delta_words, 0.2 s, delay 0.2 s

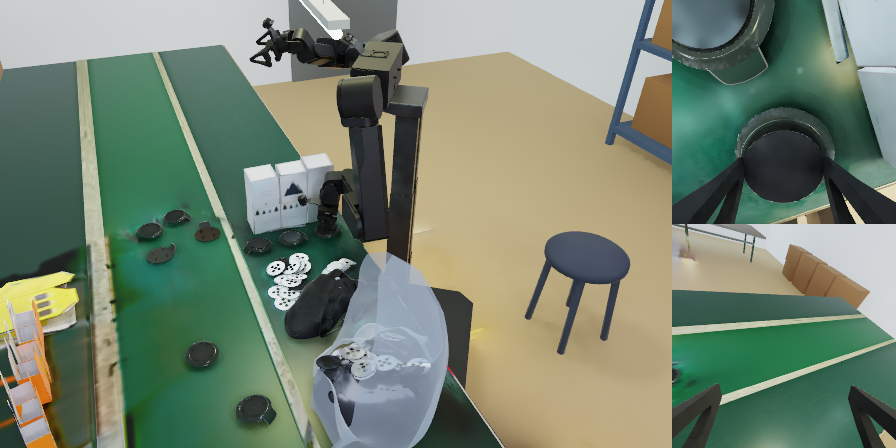R -281 675 2070, -93 29 23, 14 -30 94, 99. L -35 1164 1699, -12 99 2, 5 -2 100, 61. Base. Camera 1205, 0 56 83, 100 0 0

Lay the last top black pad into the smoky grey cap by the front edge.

R right 0 close 1 L right 1 tipaway 0 open 12 B500500500
